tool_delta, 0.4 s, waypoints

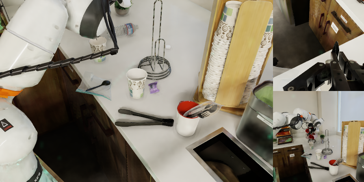R -222 511 1093, -74 67 5, -5 -12 99, 10. Camera 768, 0 66 75, 100 0 0

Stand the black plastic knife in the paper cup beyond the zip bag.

R451499538499503490490
